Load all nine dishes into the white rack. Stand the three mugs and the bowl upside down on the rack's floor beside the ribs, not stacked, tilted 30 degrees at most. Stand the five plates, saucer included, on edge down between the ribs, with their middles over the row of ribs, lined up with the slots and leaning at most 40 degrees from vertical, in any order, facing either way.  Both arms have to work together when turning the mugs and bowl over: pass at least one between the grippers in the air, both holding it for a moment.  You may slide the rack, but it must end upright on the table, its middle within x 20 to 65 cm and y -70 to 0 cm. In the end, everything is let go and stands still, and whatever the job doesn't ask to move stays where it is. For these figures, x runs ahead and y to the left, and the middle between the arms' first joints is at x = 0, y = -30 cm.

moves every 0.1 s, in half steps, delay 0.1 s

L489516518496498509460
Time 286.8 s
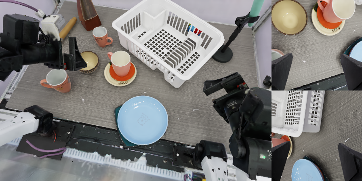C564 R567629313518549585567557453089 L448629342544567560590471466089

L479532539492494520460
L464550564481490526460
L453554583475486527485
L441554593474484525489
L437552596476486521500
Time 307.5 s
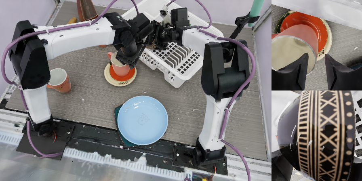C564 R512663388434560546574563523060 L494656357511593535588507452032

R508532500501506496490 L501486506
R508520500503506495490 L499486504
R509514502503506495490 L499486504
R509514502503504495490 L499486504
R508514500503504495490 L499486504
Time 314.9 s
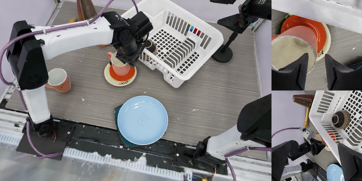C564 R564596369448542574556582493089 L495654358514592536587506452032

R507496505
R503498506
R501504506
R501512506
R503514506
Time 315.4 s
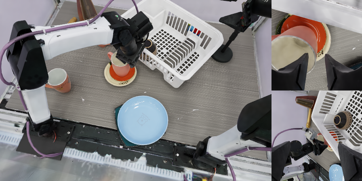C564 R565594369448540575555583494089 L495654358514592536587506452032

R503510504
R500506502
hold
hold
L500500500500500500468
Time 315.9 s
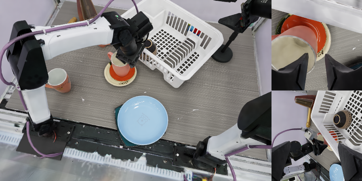C564 R565595369447541574554584492089 L495654358514592536587506452032

L500500500500500500468
L500500500500500500479
hold
hold
hold
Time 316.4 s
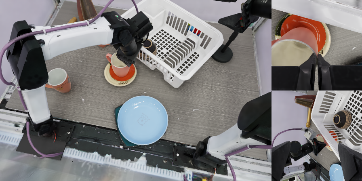C564 R565595369447541574554584492089 L495654358514592536588506452004

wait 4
R477510484480500514500 L495474493496498501497
R451518467461500530500 L489448484492496502497
R422534454437500543500 L500408480489478476497
R398546447421498552500 L519370482492460447497
R382554448408496553500 L529338482495442411497
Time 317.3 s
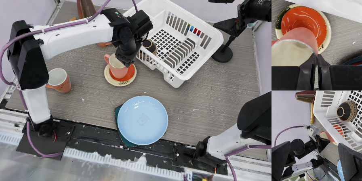C564 R560597367443545569545587480089 L493652355512594531589503455004

R379560453401496554500 L527304480498428384497
R384562460396496551500 L523288481501428369497
R389556463395496547500 L526284487501432361497
R402546466400496542500 L537292501503438361497
R410534469407494537500 L543300510503444361497
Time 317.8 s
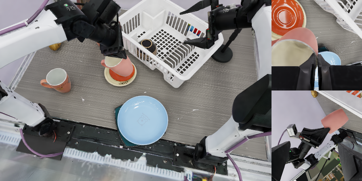C564 R536611360425557533523570432089 L491625349550576542584446496004

R426524476419494532500 L539322513499452372497
R435518480428496528500 L532334516497460380497
R442512483440496524500 L523344522498470394497
R442508487449498520500 L517348525500478406497
R446496484464496513500 L511364524506486425497
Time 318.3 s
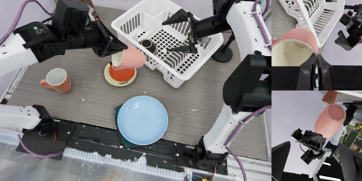C564 R525618358417555509518542411089 L492615350567551554547415523004

R452490483476496511500 L506378519511492441497
R466486484483498507500 L506390511513498453497
R480486490487498507500 L509396504517500460497
R488486492489500506500 L513400502519502464497
R492488491491500506500 L512402500520504468497
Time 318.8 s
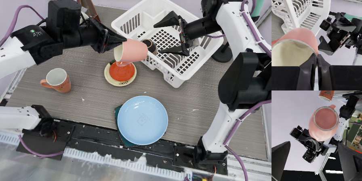C564 R520619357416554504519536408089 L491612353569545556535411529004

R492488491491500506500 L512402500520504468497
R492488491493500505500 L510402498520504469497
R492488491493498505500 L510406500520502469497
R493490493494498503500 L509416504519502474497
R495494495 L510434508517500480497
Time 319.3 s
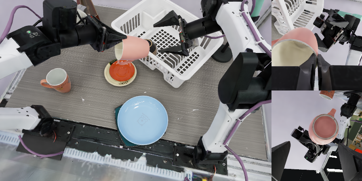C564 R519617357415552503518534408089 L492605351573537557527407526004

R498496498 L510456510512500487497
L506470509509500492497
L505478507507498495497
R500504502 L503488506
R500504502 L503498506
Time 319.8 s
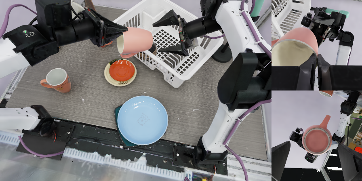C564 R519617356414552502518533407089 L493599352576529558521404520004

L501504504
L501508504
L500510502
L498510502
L498508502
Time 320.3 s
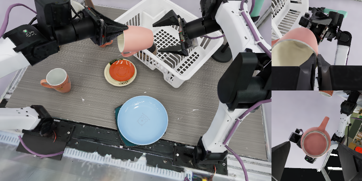C564 R519617356414552502518533407089 L493599352576529558521404520004

L496508503
L498506500
L500506500
L500506500
L498506500
L498506500
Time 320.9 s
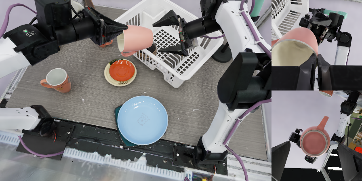C564 R519617356414552502518533407089 L493599353575529559521404520004

L500506498
R496498493487500498500 L502506498
R491494485477498498500 L500506498
R478490492479498498500 L498506500
R469486496483498497500 L500506498
R456482494491500498500 L502504498
R450480494 L502506498
R455482487498502498500 L498504500
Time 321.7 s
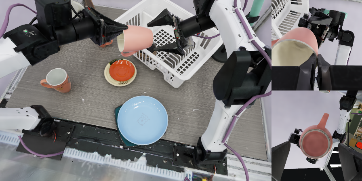C564 R512615355415552494521524405089 L493599353575529559521404520004

R461482479502500498500
R480482482
R493480485506502499500
R502480489508504498500
R504482491506504499500
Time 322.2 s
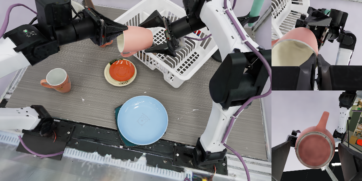C564 R507615353415551492522522405089 L493600353575530559521405521004

R504484491506502497500
R504482491506502499500
R505484493506502499500
R505488495
R504498499
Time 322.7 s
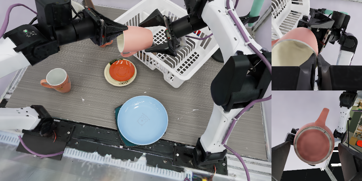C564 R507612352415552494521525405089 L493600353575530559521405521004

R503506504
R501510504
R501508504
R501508504
R501506504
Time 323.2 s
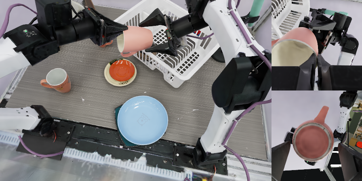C564 R507612352415552495521525405089 L493600353575530559521405521004

R500504502
R500506502
R498504502
R498504502
R498504502500500498460
R500504502500500498460
R500504502500500498460
R500504502500500500460
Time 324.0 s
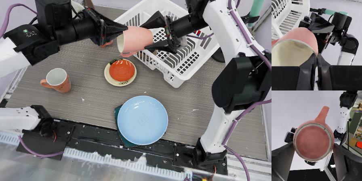C564 R507612352415552495521525405069 L493600353575530559522405521004

R500504502500500500460
R500504502500500500460
R500504502
R500504502
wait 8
L500500500500502500523
L500500500500502500523
L502500498500502500520
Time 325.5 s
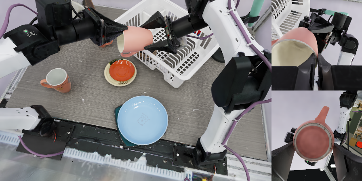C564 R507614352416553494521524405070 L493599353575529559521404520025

R497488496 L501506496
R497486496 L501506496
R497486496 L501506496
R500486498 L501506496
R500486498 L501504496
R500486498 L501506496
R524496499504496501490 L472510483498506509500
R551506500508492500490 L445516468497508515500
R567494521539490490490 L413530495509502535500
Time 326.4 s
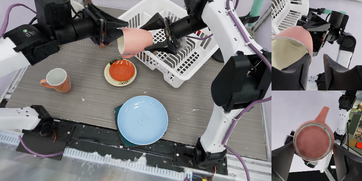C564 R508615353416553494522525406070 L492599352576529558521404520027

R572480543568490483490 L398550528523492553500
R558460558598486469490 L410594581532490579500
R548446566615484461490 L425624615536490601500
R547452584622484445490 L434638631538500613500
R556458599624488435490 L431640634540508619500
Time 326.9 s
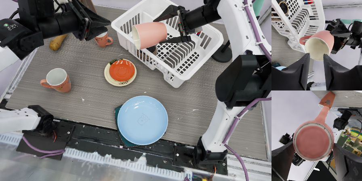C564 R521614364425564517534559426070 L477608365562542566553415504027

R564470620621490423490 L416634633538520619500
R571480635620490415490 L409614630539530617500
R570486647612486407490 L402600633531532608500
R565490654607484401490 L399598630524532601500
R555490656596482399490 L403590619515526587500
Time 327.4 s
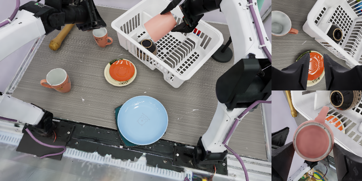C564 R532617382454572552569566469070 L465630390541560569590461480027

R548498660588480397490 L409584606509520576500
R540498651575484404490 L424576582505512558500
R533488638568486411490 L436568568503508546500
R525472617561488427490 L451564540498502533500
R520456604557492438490 L463556528496498523500
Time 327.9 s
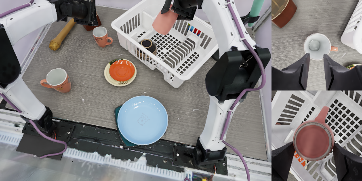C564 R536627402480570568596528499069 L454644405529569566595489470027

R512456581546494456490 L472536516499496516500
R505460564539498470490 L478522511500496512500
R502458551531500482490 L477516507500494510500
R502456542528502488490 L478518502498494511500
R503460538525504491490 L478520500496494511500
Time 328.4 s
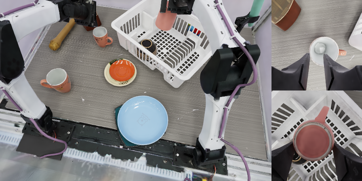C564 R536628407486566574599513507069 L453646407528569567595492469027

R505462536523504491490 L478522500496494511500
R505464534523504493490 L479522498496494509500
R503464534521504494490 L483520497493496507500
R502466532519504494490 L489518496495498505500
R501470524516504497490 L495514493494500503500
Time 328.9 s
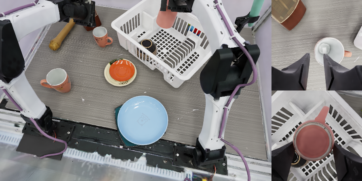C564 R537627409488563577599510507069 L451647408524569568596495471027

R500474518512502500490 L498508492
R498474513510502500490 L500504492
R500476508508500500490 L501504494
R501482504 L501502496
R498492500 L504500497
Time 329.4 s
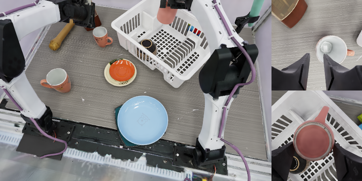C564 R537624412490558581599508506069 L450649408523571567596496471027

R499500496
R499500496
R499502496
R499502496
R499502496
R499502496
R499502496
R501502496
R501502496
R501502496
R497504496498500502490 L504508509507500496500
R493506497501500504490 L506518521513500495500
R493524507503500504490 L508534519511500496500
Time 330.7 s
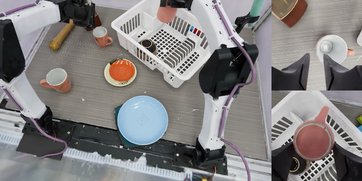C564 R537623413490558581599508506069 L450651407523571567596496471027

R493542518507500505490 L507540517509500496500
R496566521507500505490 L506544511506500497500
R496576523509500504490 L503548504500500498500
R498576519509500504490 L505532503
R500572518511500504490 L505514507
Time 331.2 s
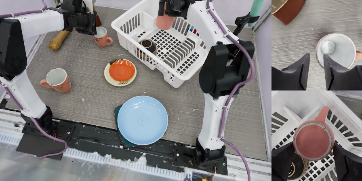C564 R537639414490560579599508506069 L450659407523571566596496471027

R501566514509500504490 L505504507
R502562512507500505490 L503504506
R503560506503500504490 L503504506
R504564499498500502490 L503504504
R504552499 L502506502
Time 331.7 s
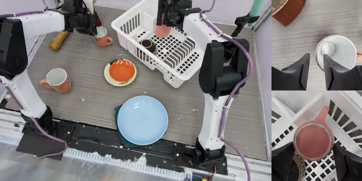C564 R536649414490559580599508507069 L450659408523570568596496471027

R506544499 L502506498
R504532501 L502504498
R504528501 L501504496
R504530501 L500502498
R506532499
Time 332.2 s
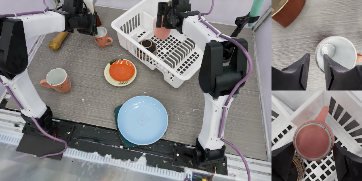C564 R536651414490559580599508507069 L450660408524570568596496471027

R504530499
R502524498
R502512500
hold
R502494502
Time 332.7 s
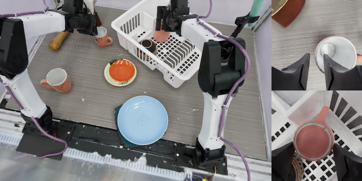C564 R536655413489560579599509507069 L451660408524570568596496471027

R502494502
R502496500
R502496500
R500496500
R500496500
R500496500
hold
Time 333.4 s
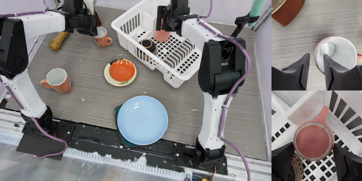C564 R536655413489560579599509507069 L450660408524570567596495471027

R500496500
hold
R500496500500500500514 L500498502502500500474
R500496500500500500514 L500498502502500500474
R500496500500500500514 L500498502502500502484
L498498500500498502495
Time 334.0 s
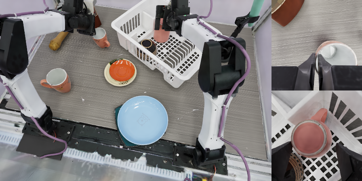C564 R536654414489559580599509507082 L451660408524570567596495471006

R501504494 L498498500500498502495
R501504494 L496498501500498502495
R501504494 L496498501
R501504494 L496498501
R501504494
R501506494 L496498501
R501504494 L496498501
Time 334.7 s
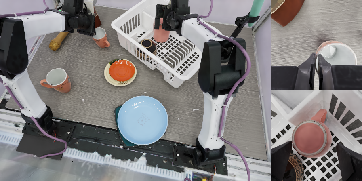C564 R536654414489560580599509507083 L451660408524570567596495471006

R504490487492500500500 L495484483492500502495
R504474479487500498500 L493468467482500502495
R500446482490502500500 L483458442465492487495
R498424488495502505500 L475446425454484472495
R471408489500502520500 L464436411441466446495
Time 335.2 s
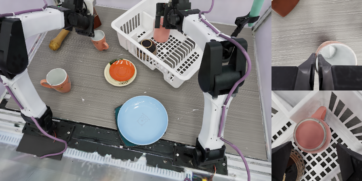C564 R536649413489563577599509506083 L448661401521581556597492476006

R445398490505500536500 L456422403435452427495
R402400480507498558500 L474406409436442413495
R373402474508496574500 L498398415439438406495
R342408462505494589500 L536382432441440399495
R324414455505492597500 L563370449444440393495
